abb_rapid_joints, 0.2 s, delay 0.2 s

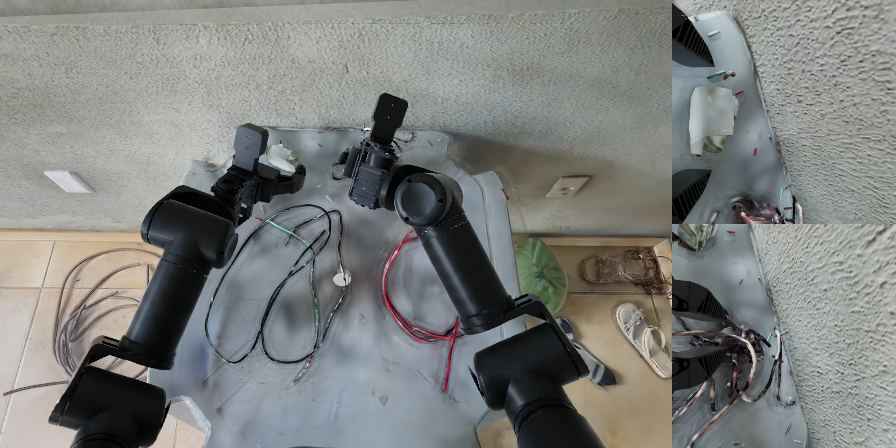R joints -46 -3 30 -69 -76 43 -59, 647 -44 63, 62 4 -78, -20 -96 -21, 26. L joints -34 16 -25 -78 21 45 -5, 669 121 23, 75 -33 -57, -40 -92 0, 94. Camera 156 17 848, 40 -1 -91, 0 -100 1
T_ROB_R: MoveAbsJ [-45.6,-3.0,29.7,-68.9,-76.2,42.5,-59.4], vmax, fine, tool0;
T_ROB_R: g_MoveTo 26.2;
T_ROB_L: MoveAbsJ [-33.7,15.6,-25.1,-78.2,20.8,44.5,-5.0], vmax, fine, tool0;
T_ROB_L: g_MoveTo 94.4;

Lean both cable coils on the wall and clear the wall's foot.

T_ROB_R: MoveAbsJ [-47.8,-4.1,33.2,-65.9,-78.3,40.2,-58.5], vmax, fine, tool0;
T_ROB_R: g_MoveTo 0.0;
T_ROB_L: MoveAbsJ [-35.8,16.2,-27.9,-74.7,23.8,41.9,-4.0], vmax, fine, tool0;
T_ROB_L: g_MoveTo 32.3;
